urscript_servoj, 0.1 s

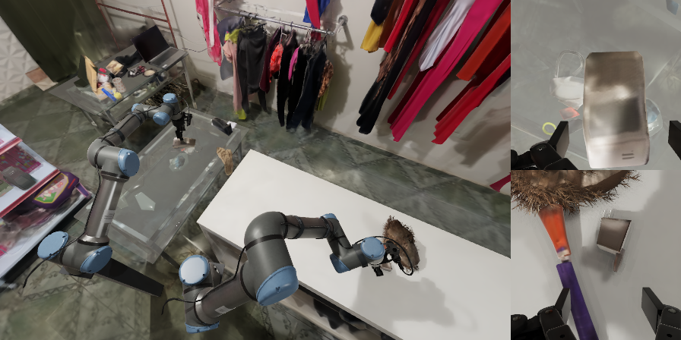R joints -156 -128 -90 -28 87 6, 185 -1068 68, 12 -40 -91, -96 -29 0, 68. L joints -95 -154 -34 -82 90 74, 854 93 33, 0 0 -100, -98 -18 0, 88. Camera -160 -572 1163, 58 9 -81, 16 -99 0
servoj([-2.7160, -2.2263, -1.5638, -0.4918, 1.5223, 0.1077]) # right
rq_move(56) # right
servoj([-1.6608, -2.6899, -0.5917, -1.4266, 1.5695, 1.2854]) # left
rq_move(0) # left

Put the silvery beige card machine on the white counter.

servoj([-2.7203, -2.2635, -1.4452, -0.6524, 1.5183, 0.1574]) # right
rq_move(58) # right
